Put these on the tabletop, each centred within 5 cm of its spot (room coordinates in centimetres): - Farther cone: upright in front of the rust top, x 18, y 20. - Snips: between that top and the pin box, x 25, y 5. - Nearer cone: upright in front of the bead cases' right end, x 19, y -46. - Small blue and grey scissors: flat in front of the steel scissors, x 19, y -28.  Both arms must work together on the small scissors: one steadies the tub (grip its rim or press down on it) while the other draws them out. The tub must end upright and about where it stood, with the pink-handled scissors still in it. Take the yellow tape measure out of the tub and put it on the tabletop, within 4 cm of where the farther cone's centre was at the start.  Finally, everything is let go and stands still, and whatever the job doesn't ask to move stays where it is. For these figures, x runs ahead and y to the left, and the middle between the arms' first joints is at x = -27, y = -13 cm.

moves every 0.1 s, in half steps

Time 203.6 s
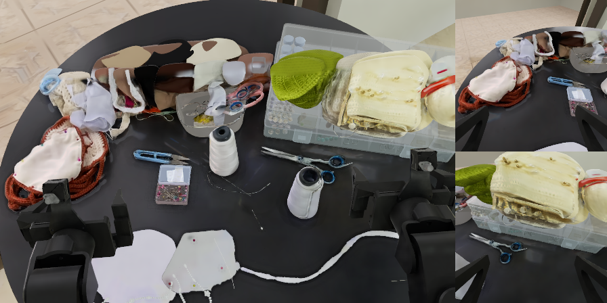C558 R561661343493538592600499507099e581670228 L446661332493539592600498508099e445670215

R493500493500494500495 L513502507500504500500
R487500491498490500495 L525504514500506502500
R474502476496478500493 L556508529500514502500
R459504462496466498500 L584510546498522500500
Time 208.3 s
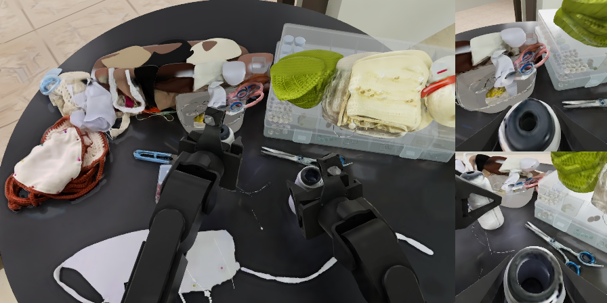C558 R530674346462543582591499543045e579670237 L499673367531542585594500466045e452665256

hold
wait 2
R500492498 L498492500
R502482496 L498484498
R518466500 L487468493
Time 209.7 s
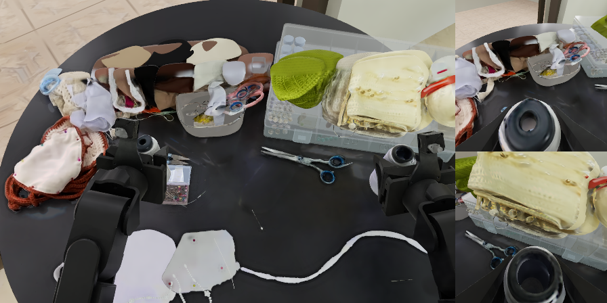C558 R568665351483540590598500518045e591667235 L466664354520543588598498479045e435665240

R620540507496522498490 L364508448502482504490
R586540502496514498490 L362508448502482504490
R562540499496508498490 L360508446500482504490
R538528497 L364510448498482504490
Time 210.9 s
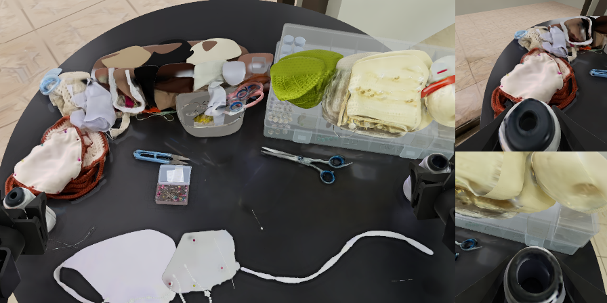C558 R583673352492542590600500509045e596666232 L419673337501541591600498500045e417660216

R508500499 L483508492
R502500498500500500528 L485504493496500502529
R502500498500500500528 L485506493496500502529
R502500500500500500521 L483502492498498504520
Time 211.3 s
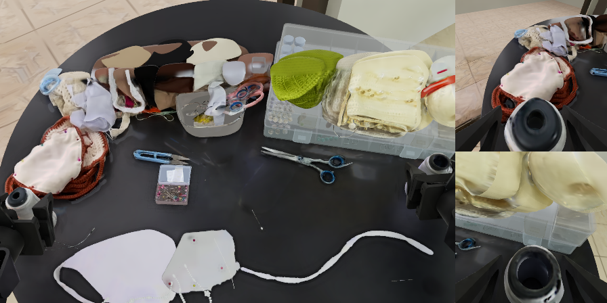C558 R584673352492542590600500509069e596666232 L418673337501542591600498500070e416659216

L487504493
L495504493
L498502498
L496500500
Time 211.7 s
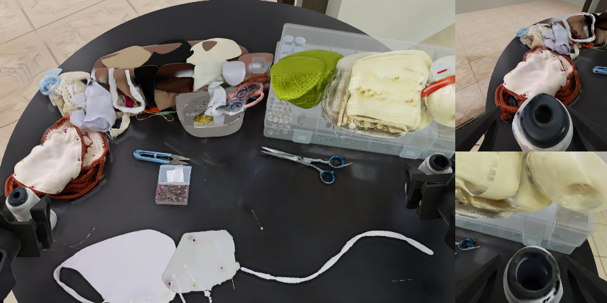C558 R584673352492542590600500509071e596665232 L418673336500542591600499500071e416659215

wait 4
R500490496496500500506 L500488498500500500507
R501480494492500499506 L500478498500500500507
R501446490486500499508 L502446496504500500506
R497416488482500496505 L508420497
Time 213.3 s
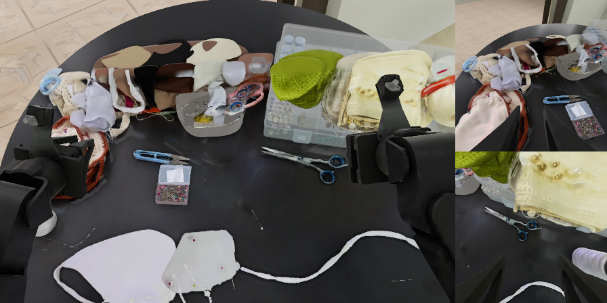C558 R551654347492582556599498517059e601652271 L445658356529546584595493471022e417656242

R366510536499466466491e487404643 L612530592489542487480
R348514543505464470494 L610530594489542487489
R344522538504468478491 L603534587487538487492
R350520541506468476494 L597538583487532489500
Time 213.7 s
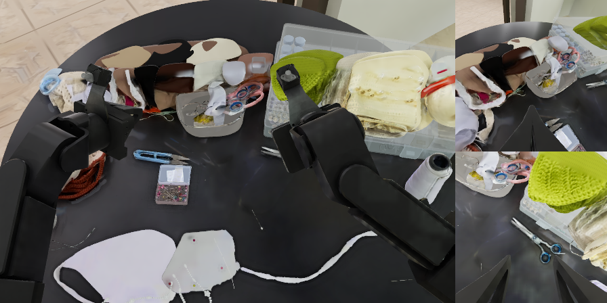C558 R528657354495583556591481536049e594641291 L463661371553547571583486447000e420650262

R373514553508472479500 L580542567489522491500
R386514558508476483500e412458563 L568548554491516493500
R424532562503486486500e430462546 L551546537492510497500
R450542566501490488500 L536546527492502501500
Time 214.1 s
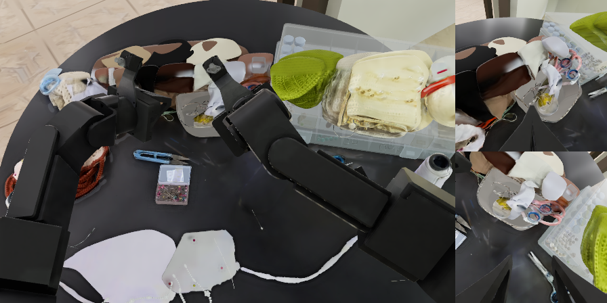C558 R506661368494579561580467550045e577634302 L474670383563547562576479439000e426641278

R474546564499498494500 L533526517
R487544559 L533514509
R488536543 L530502507
R487528533 L528494504
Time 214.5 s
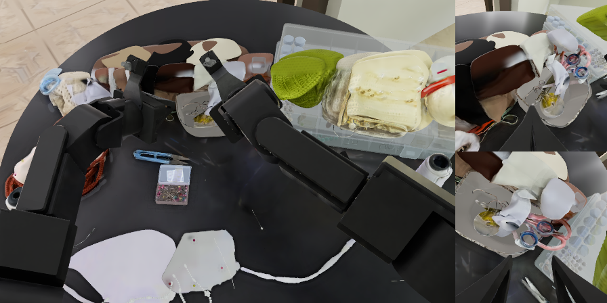C558 R506671379496580560579466550045e571632305 L475674384562548562577478440000e428640281

R482516521 L526492504
R481508512 L526490504
R481502506 L526490504
R482498504 L526492504
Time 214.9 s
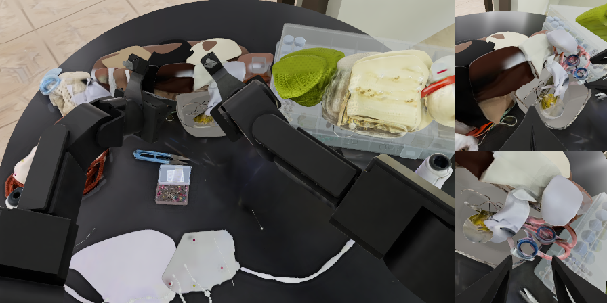C558 R506674382497580560580466550045e569631305 L476673384563548561576479439000e428640281

R480494502 L522492502
R478490500 L510498501
R476488498
R476488498
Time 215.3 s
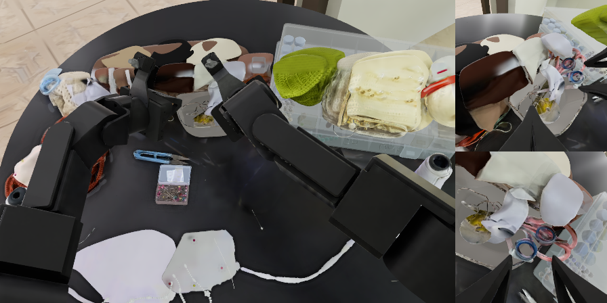C558 R506675382497580560580465550045e569631305 L478673385563548561576479438000e429640282

R476488498
R482490498
R490496499
hold
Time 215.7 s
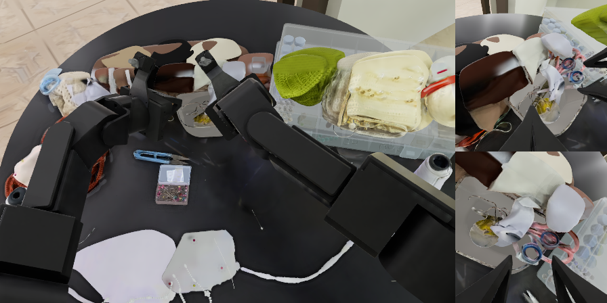C558 R504673382496580560579466551045e567631306 L478673385563548561576479438000e429640282

hold
L502502498
R498500502500498500500 L502506498
R496504504 L502512496
R496508504500496500500 L501518494
R495512506 L501520494
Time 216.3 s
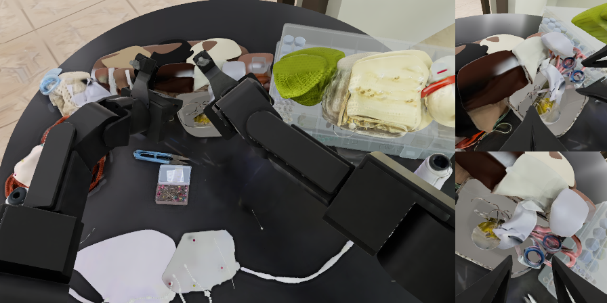C558 R503674383494580560578466552045e567631306 L478674385563547561576479438000e429640282

R499514506 L501520494
R499512506 L501516494
R500510504 L501512494
R500506502 L500508496
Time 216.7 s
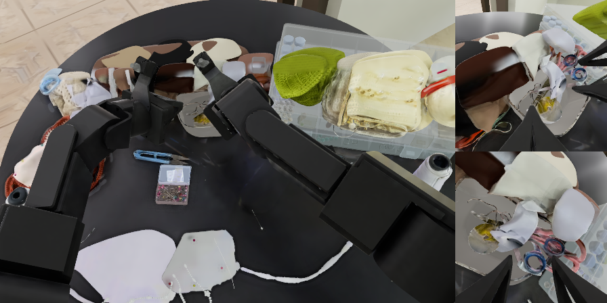C558 R503676384495580560578466552045e566631306 L478675385563548561576479438000e430640282

R500504502 L500508496
L500508496
L502506496
L500504498
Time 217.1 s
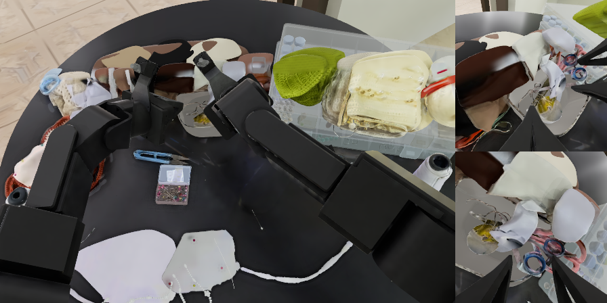C558 R503676384495580560578466552045e566630306 L478675385563548561576479438000e430640282

L500504498
L500504498
L500504498
hold
L500504498
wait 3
L500504500500500500506
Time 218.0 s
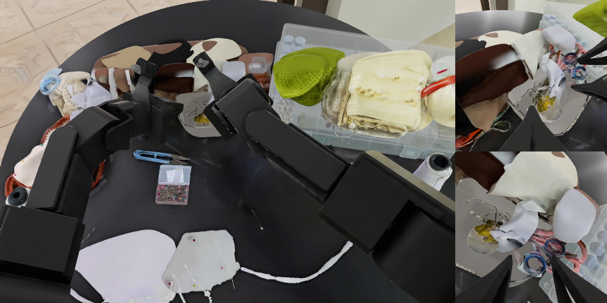C558 R503676384495580560578466552045e565630306 L478676384563548561576479438000e430640282

L500508500
R500500500500500500495 L500506498
R500500500500500500495 L500506498
R502500500500500500493 L500504498
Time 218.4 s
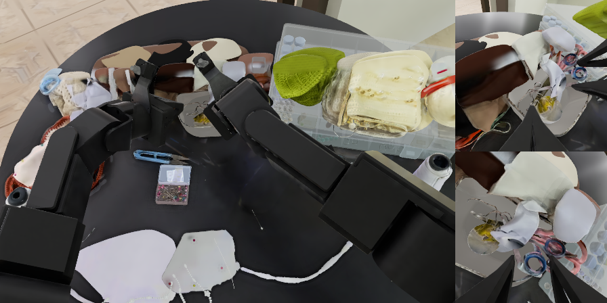C558 R503676384495580560578466552039e565630306 L478676384564546562576479438000e430640282

R500500500500500500493 L500504498
R502500500500500500493 L500504498
R500500500500500500493 L500504498
R500500500500500500495 L500504498
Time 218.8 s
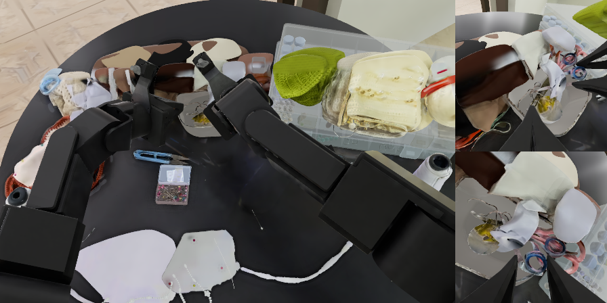C558 R503676384494580560578466552033e565630306 L478676384563547562576479438000e430640282

R500500500500500500495 L500504498
R502500500500500500507 L500504498
hold
hold
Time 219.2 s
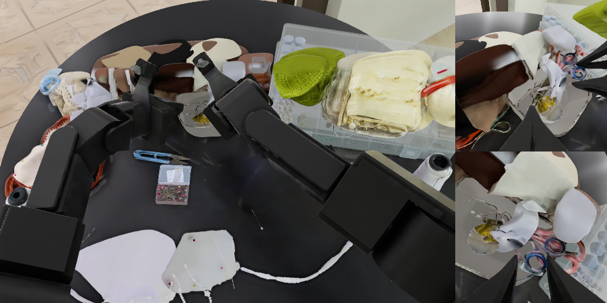C558 R503676384494580560578466552033e565630306 L478676384563547562576479438000e430640282

hold
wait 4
R502498498506500499500
R504496498510498497500
R508494495521496494500
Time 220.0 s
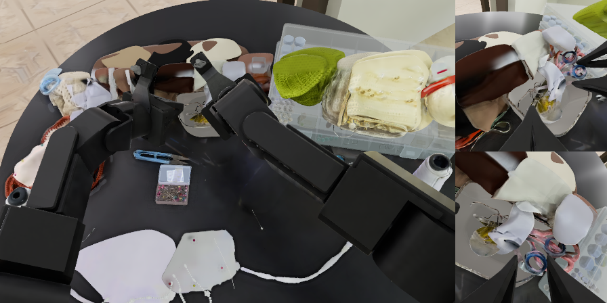C558 R502674384494576564577462551033e566631306 L478676384563547562576479438000e430640282

R517488493531498491500
R527498484535502489500
R530498481539506487500
R520496476535514487500
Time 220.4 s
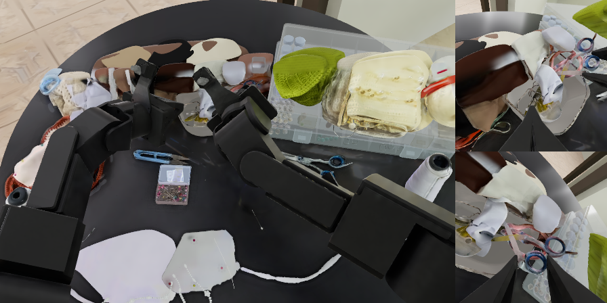C558 R507671383504555583575443534033e568635302 L478676384563547561576479438000e430640282

R514498473531518489500
R504500472525526494500
R499506470516532499500
R487510469510534505500
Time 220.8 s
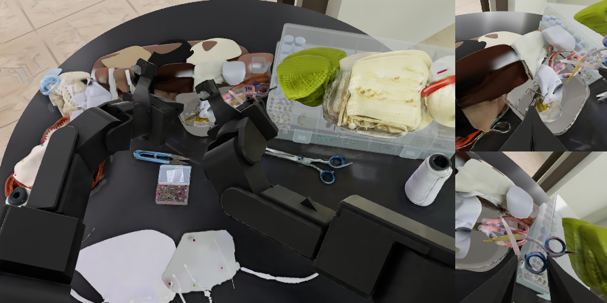C558 R511668379525539589578438506033e562639300 L478676384564547561575479438000e430640282

R493510469508540505500
R496508474508534505500
R492504475505526507500
R496496474503516506500
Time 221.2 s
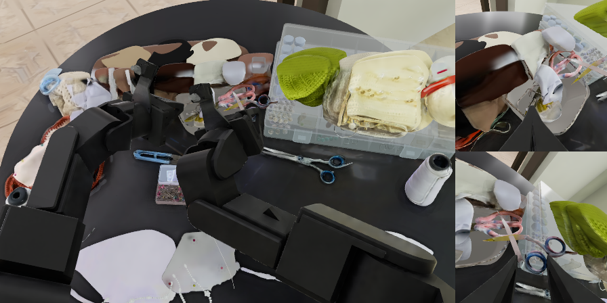C558 R510667374542536583580442485033e552640298 L478676384564547561575479438000e430640282

R492492475501506508500
R485486471503496510500
R477480468503490510500
R479482460501484512500
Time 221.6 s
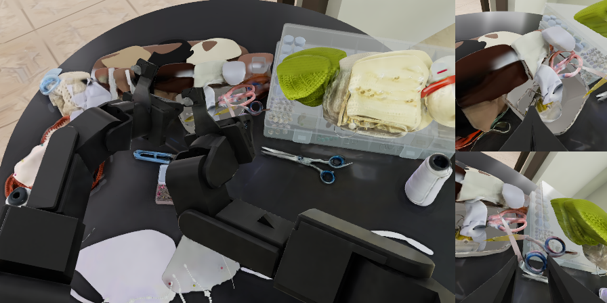C558 R505664368538539584584448486033e552642297 L478676384564547561575479438000e430640282

R490488457501482512500e543536472
R498496452499484514500e545542464
R499502448496486518500
R503492466501490514500
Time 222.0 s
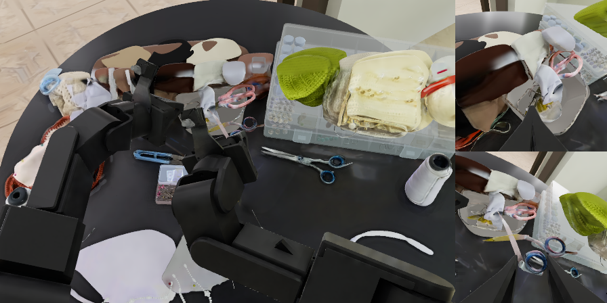C558 R503664359525542587589454497033e559648292 L478676384563547561575479438000e430640282

R510494479501494510500
R507498489499496506500
R507504493e507514485
R508504497e503512488
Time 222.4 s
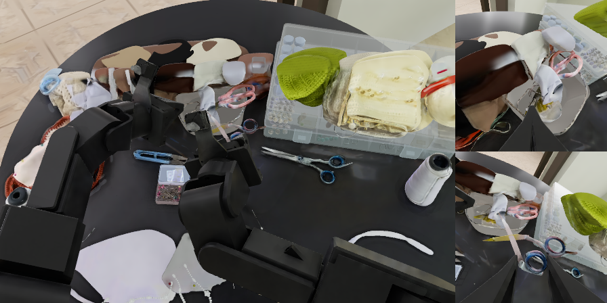C558 R503663358520543588590457500033e562649291 L478676384563547561575479438000e430640282

R508504497
R502498498
R502498498
hold
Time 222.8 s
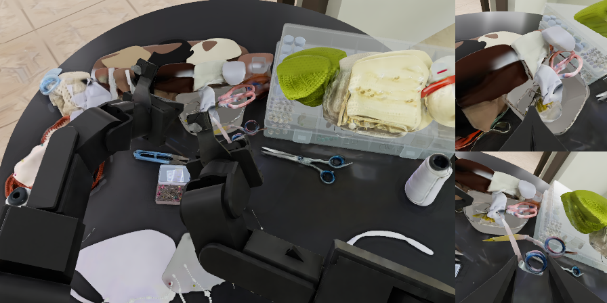C558 R504663357521543588591458500033e562649290 L478676384563547561575479438000e430640282

hold
hold
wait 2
R505500492 L500498500500504502500
R507500487 L500494498500506504500
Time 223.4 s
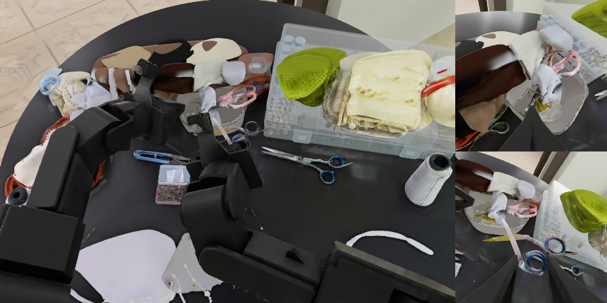C558 R504663356520543588591458499033e563650289 L479676384564547560574480436000e430639283

R524506474496498504500 L492488497499514514514
R541510463493498505500 L488480495498524520507
R566520458485494513500e577532449 L472474494500532528505
R576526455476490522500e594532438 L459470490499538534500
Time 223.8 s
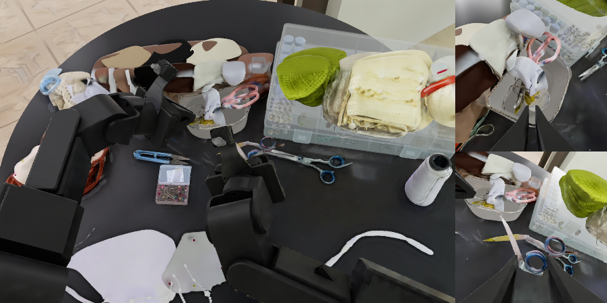C558 R512667349514552584593465506033e574654283 L483676378569560541559487420007e429632288

R594530456469490533500 L443466491501540538510
R601522467471488534500 L438466493502542540510
R603518473477490528500 L443476489503544538514
R591524470480492524500 L449482487501544538510
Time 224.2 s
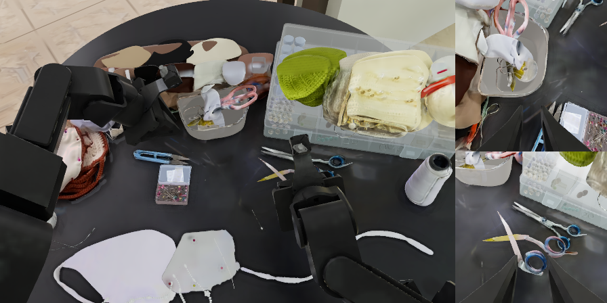C558 R531674342493571570597490520033e596654272 L474676372558579517528500404022e428616297

R571540464482494517500 L453490486498544540512
R561544467489498509500 L461494487499546538508
R540546473494498503500 L485498489499544532505
R528544478 L497504490502538528500
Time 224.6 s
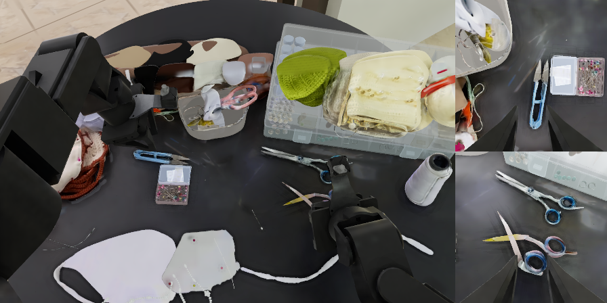C558 R540682336486574566597498523033e608653261 L466680366538593499496500400032e436602305

R515534487e505510470 L499512494502526518500
R513530493e500508478 L502512496501516508500
R510522499 L512506503502508504500
R506516501 L516500505
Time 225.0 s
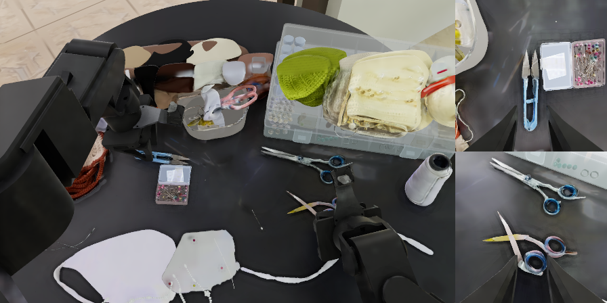C558 R542686334486574565597498523033e609654257 L465684364529595495486499401032e441600307

R502512500 L509496507
R502512500 L505492507
R502512500498502500516 L505488507
R504512500498502500516 L511486507
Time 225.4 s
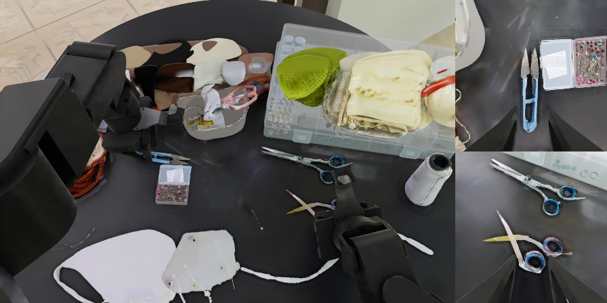C558 R542686334486574566597498523042e609654257 L464685364528596495487498401032e441601307

R504512498496502500510 L513486507505502494500
R502506500 L511486507503502494500
L512488505501500492500e498490502
L495492508
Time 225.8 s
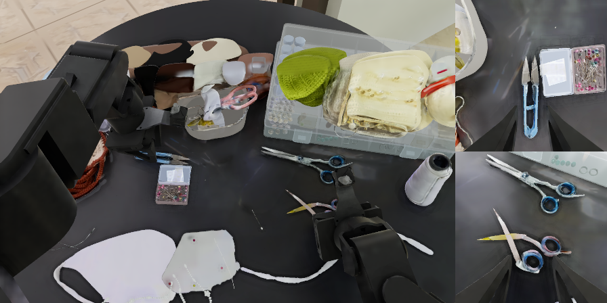C558 R543687334487575565597497523047e609654257 L466684364531595494486499401032e441601307

L495494506
L497494506
L497494506
L498496504
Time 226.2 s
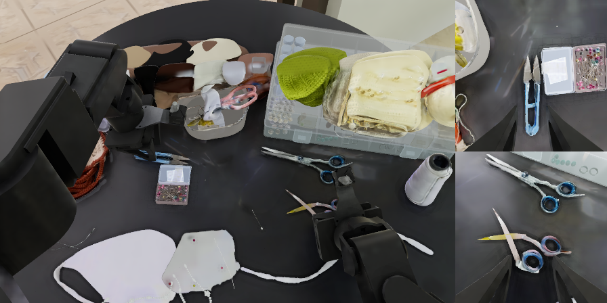C558 R543687334487575565597497523047e609654257 L466684365531595495486499401032e442600307

hold
hold
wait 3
R500496498 L500502500
R501490494 L498504500
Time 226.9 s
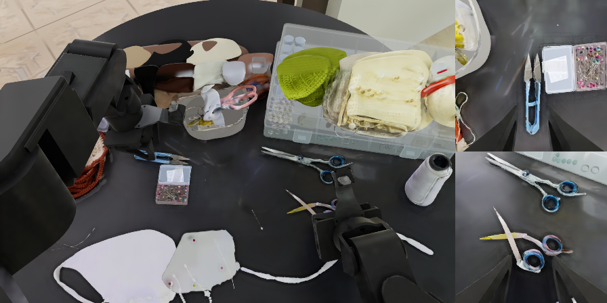C558 R543687334487575564597498523047e609654257 L466684365531595495486499401032e442600308

R501468488 L496510500500502502500
R501448484 L498516500
R500416480508496501500 L498520498500504502500
R502402474506496501500 L502522496
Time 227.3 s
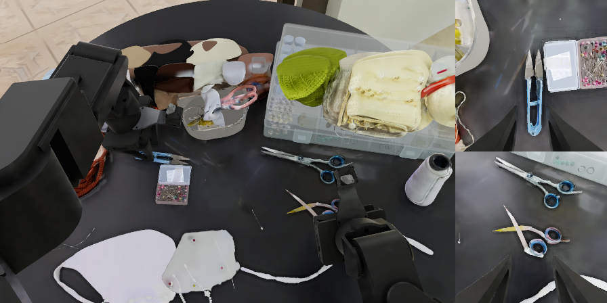C558 R542679329487578562598499522047e609654258 L465686366532595496485501401032e445600308

R506398474506496499500 L501522494
R504398482510496499500 L503520494
R499426486508496501500 L505518494
R499452488506496501500 L505516492
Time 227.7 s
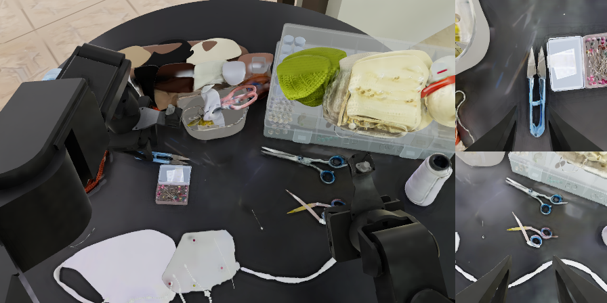C558 R543664326486577563598500522047e611651261 L464687366531595496485501401032e448600309

R505474494 L503514490
R504484498506498499500 L503514490
R506490501 L505512490
R508494499 L503510492
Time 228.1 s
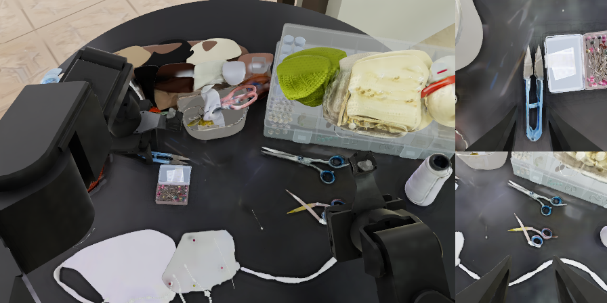C558 R542663325485576563597500522047e611651261 L464689365531595495485500401032e448601309

R508494499 L502502498
R506494497
R504494498
hold
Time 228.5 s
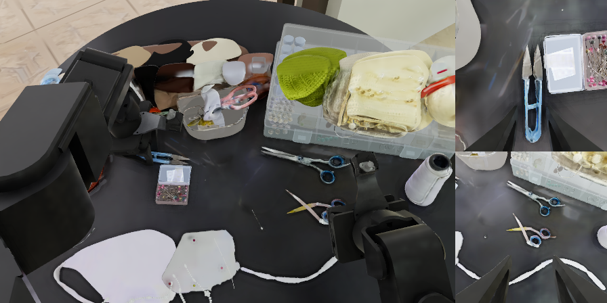C558 R543662325486575564597499523047e612650261 L464689365531595495485500401032e448601309

hold
hold
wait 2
L500500500500500500492
L500500500500500500492
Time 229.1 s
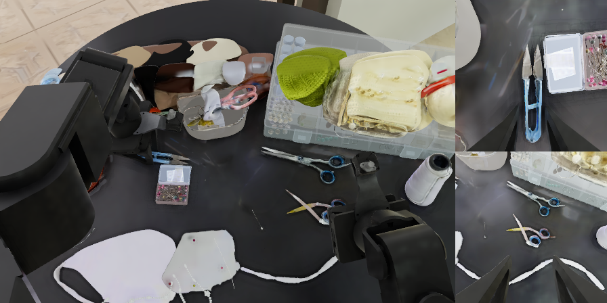C558 R543662325486575564597499523047e612650261 L464689365530595495485500401027e448601309

L500500500500500500495
hold
hold
hold
L500500500500500500476
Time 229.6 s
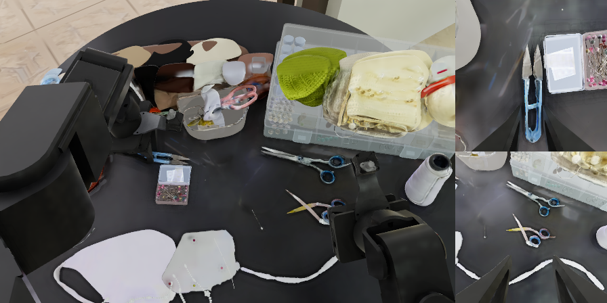C558 R543662325486575564597499523047e612650261 L464689365530595495485500401020e448601309

L500500500500500500476
L502500500500500500485
L502500500500500500485
L502500500500500500485
L502494500
L502488500
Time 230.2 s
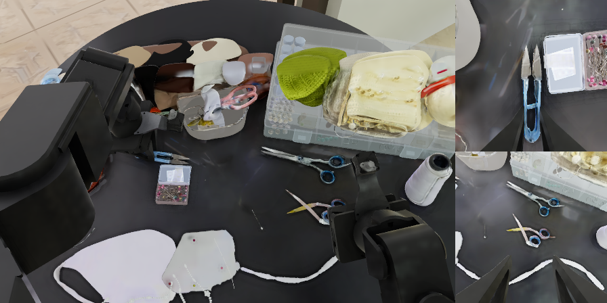C558 R543662325486575564597499523047e612650261 L465689365529596495484500401016e447601308

L498476498502494498490
L494466495502488496490
L473462490503474492490
L470472479501462494490
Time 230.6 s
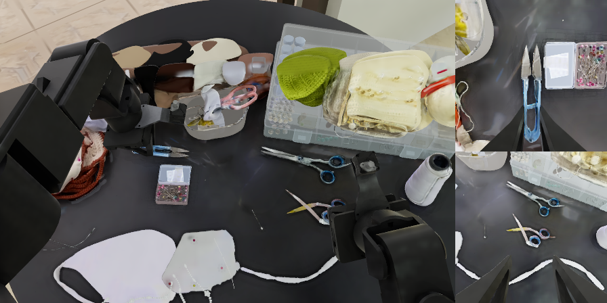C558 R543662325486575564597499523047e612650261 L464682364526596499497500400016e433606302

L481486468501454488490
L479496464503448490490
L473502460505446494490e428590403
L471498459504448496490e434560410
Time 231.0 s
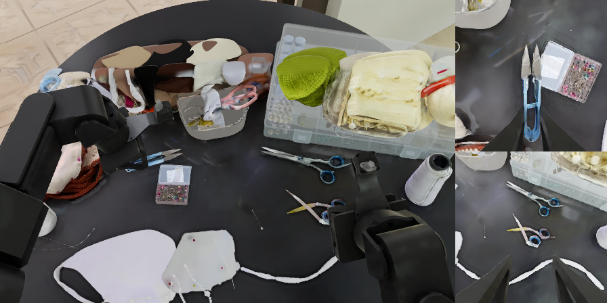C558 R543662325486575564597499523047e612650261 L460683357529595510538498408016e418629284

L465496459504452504490
L481488462504450496490
L486498459504454498490
L481504462504458498490e471528439
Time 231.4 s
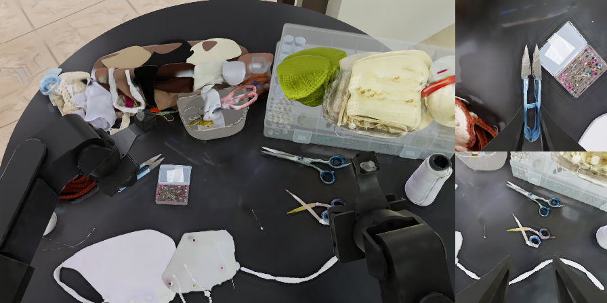C558 R543662325486575564597499523047e612650261 L457684350523595520570498429016e412639270

L480508474504468500490e474510458
L476516476502480504490
L487520487500488502490
L491526487
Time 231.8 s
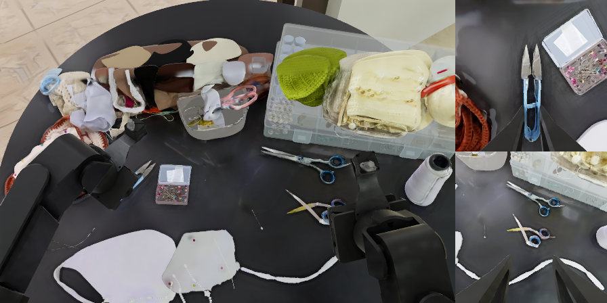C558 R543662325486575564597499523047e612650261 L455686346520595525579499439016e410641264

L490518495
L490510499e488486503
L488510499e486484503
L484506497
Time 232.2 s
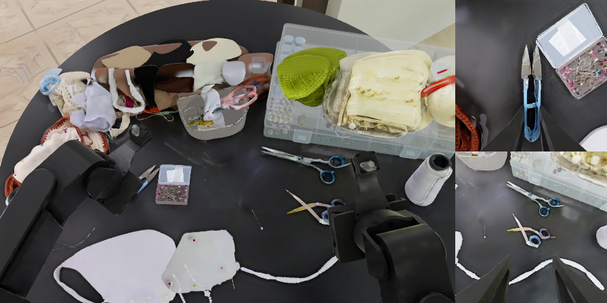C558 R543662325486575564597499523047e612650261 L456689346520595525579499438016e409641264

L478498502498496502521
L482500500498498500521
L482500502500498500517
L484500503
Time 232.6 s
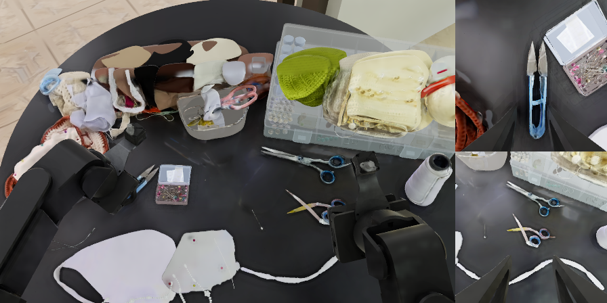C558 R543662325486575564597499523047e612650261 L454689346519595525580499440034e408640264

L494498499
hold
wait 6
L500492502
L498484502
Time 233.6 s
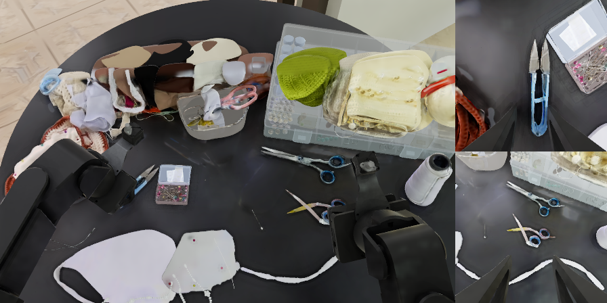C558 R543662325486575564597499523047e612650261 L453688346519595524580499440034e408639265

L505460514
L514440525
L538428548502496500493e513466553
L557428561500492500493e530462573
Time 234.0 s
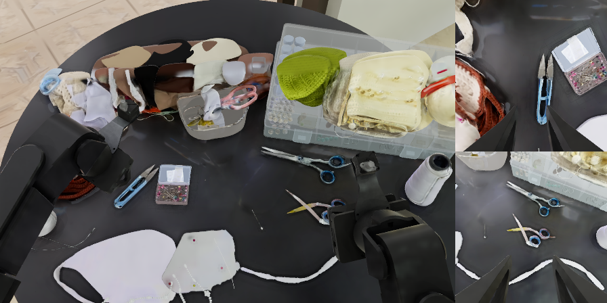C558 R543662325486575564597499523047e612650261 L454677351516596523583500444030e409635271

L574444571494484503487
L592466572488472499491
L600488573482464502487
L592494572478456504492e615450602
